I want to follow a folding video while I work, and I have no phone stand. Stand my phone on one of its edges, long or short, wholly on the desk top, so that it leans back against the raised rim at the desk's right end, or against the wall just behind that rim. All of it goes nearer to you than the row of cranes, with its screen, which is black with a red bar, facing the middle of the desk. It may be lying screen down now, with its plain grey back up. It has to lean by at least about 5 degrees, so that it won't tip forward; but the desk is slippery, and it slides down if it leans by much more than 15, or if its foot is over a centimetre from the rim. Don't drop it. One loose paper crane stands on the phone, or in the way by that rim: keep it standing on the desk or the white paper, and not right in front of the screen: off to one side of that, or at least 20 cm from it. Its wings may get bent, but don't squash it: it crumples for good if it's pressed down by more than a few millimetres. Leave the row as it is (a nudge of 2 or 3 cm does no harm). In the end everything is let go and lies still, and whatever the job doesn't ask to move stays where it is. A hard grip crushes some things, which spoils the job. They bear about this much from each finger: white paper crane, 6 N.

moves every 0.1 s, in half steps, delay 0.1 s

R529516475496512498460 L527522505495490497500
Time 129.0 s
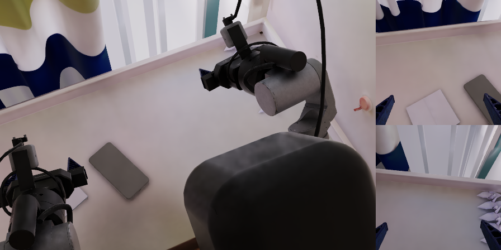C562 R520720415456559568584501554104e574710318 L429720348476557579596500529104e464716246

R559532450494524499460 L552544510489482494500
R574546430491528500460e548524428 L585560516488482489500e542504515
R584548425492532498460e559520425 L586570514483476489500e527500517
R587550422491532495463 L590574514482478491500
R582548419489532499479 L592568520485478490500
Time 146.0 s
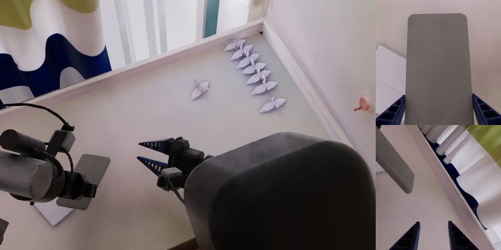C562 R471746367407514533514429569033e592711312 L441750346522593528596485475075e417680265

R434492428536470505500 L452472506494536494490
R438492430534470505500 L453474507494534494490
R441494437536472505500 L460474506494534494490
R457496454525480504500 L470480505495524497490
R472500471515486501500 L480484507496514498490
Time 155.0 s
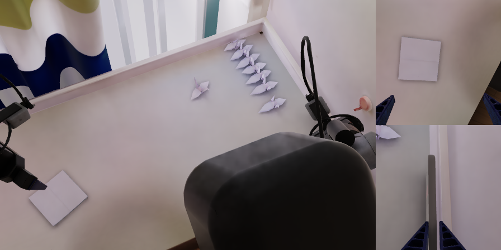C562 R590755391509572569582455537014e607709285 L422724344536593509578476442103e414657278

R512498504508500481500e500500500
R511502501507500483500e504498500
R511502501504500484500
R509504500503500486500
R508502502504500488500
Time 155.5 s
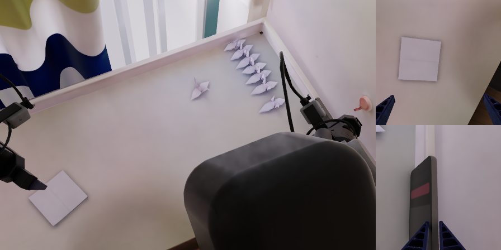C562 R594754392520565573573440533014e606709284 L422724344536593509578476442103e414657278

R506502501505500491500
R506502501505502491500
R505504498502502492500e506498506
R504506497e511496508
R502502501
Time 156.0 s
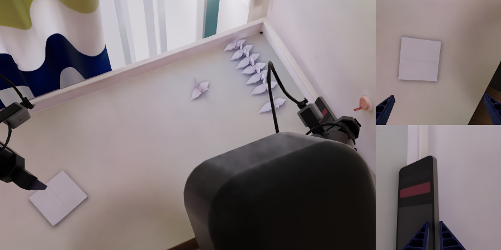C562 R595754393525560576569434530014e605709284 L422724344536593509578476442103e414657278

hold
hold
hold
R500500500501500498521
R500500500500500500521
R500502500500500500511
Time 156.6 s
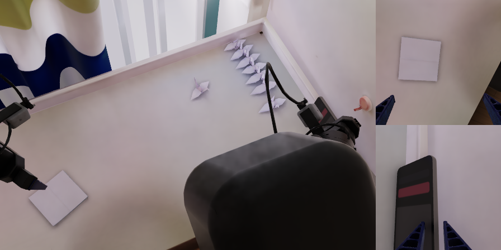C562 R595754393525560576568433530027e606709284 L422724344536593509578476442103e414657278

R502498501
hold
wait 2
R491492486
R484484475
R474480463
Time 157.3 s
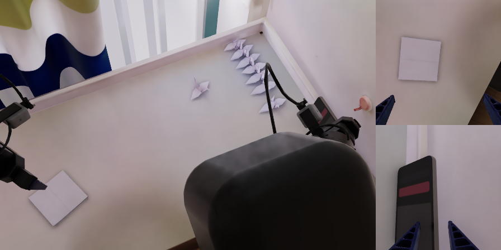C562 R594753392526560576568433530033e606709283 L422724344536593509578476442103e414657278

R471474457
R468474453e503494481
R467474455e508494486
R475480466
R483488477
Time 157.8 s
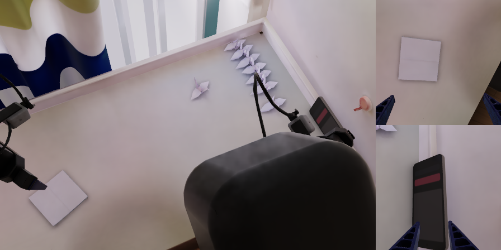C562 R587746381526560576568433530033e605708279 L422724344536593509578476442103e414657278

R492494489
R497498496e507498504
hold
hold
hold
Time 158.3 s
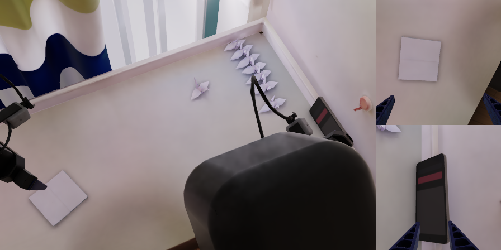C562 R586745379526560576568433530033e605708278 L422724344536593509578476442103e414657278

hold
hold
hold
hold
hold
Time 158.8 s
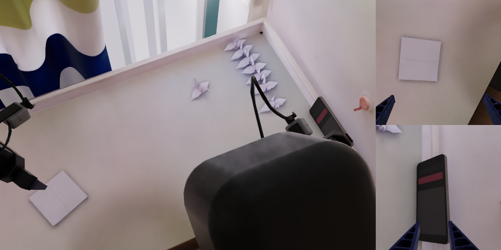C562 R586745379525560576568433530033e605708278 L422724344536593509578476442103e414657278

hold
hold
hold
hold
hold
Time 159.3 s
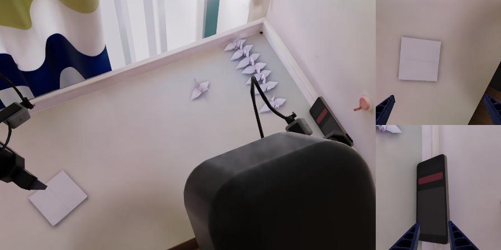C562 R586745379525560576568433530033e605708278 L422724344536593509578476442103e414657278

hold
hold
hold
hold
hold
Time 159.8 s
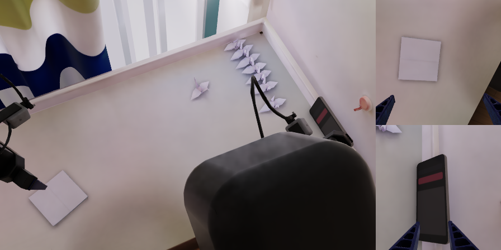C562 R586745379525560576568433530033e605708278 L422724344536593509578476442103e414657278

done
